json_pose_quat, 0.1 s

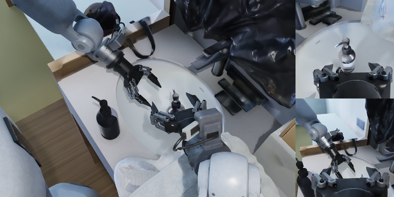R 445 -48 209, 27 84 -47, 95 -30 1, 88. L 500 84 -1, 38 -70 -60, -83 -54 11, 90. Camera 187 -329 821, 30 43 -85, 83 -56 0
{"right": {"position": [0.445, -0.048, 0.209], "rotation": [0.300, -0.692, -0.508, -0.415], "gripper": 0.088}, "left": {"position": [0.500, 0.084, -0.001], "rotation": [0.255, 0.798, -0.405, 0.366], "gripper": 0.090}}

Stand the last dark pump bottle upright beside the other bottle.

{"right": {"rotation": [0.300, -0.692, -0.508, -0.416], "gripper": 0.090}, "left": {"position": [0.503, 0.083, -0.004], "rotation": [0.258, 0.800, -0.399, 0.366]}}
